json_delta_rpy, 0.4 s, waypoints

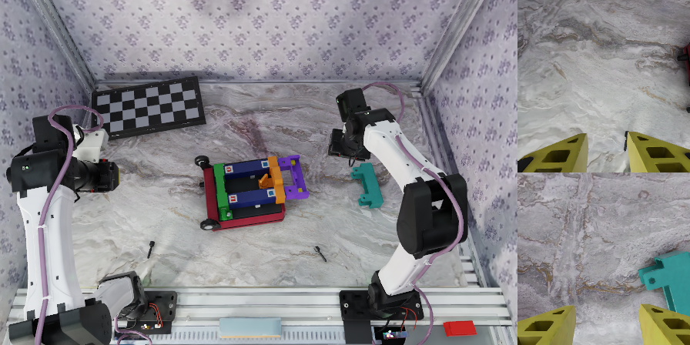R 379 -238 124, 34 -4 -94, -18 -98 -3, 42. L 227 339 255, 46 0 -89, 2 -100 1, 24. Camera -170 -2 953, 50 0 -86, 0 -100 0

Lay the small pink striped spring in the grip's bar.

{"right": {"position": {"x": 60.1, "y": -139.4, "z": -58.3}, "rotation": {"roll": -3.1, "pitch": -9.2, "yaw": -15.3}}, "left": {"grip": 0.26}}
